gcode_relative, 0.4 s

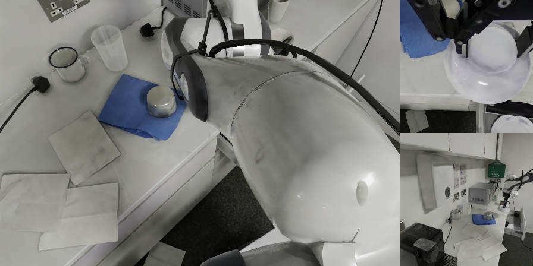R 533 -222 140, 4 1 -100, 29 -96 0, 65. Camera 173 38 741, 40 -23 -89, -49 -87 0

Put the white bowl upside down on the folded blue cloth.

G91 G1 X35.7 Y47.4 Z3.3 A0.7 B-1.0 C0.5 S25.9
